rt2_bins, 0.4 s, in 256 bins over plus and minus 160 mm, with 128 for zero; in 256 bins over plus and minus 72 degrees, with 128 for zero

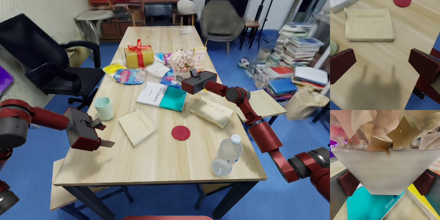R 804 -89 165, 78 59 -19, 61 -79 1, 70. L 466 240 111, 32 -48 -82, -83 -56 0, 91. Base. Head 0 45. Camera 97 0 613, 71 1 -70, 1 -100 -1

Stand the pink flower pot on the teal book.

0 125 154 87 128 128 128 175 128 128 128 128 128 128 2 128 128 128 128 128
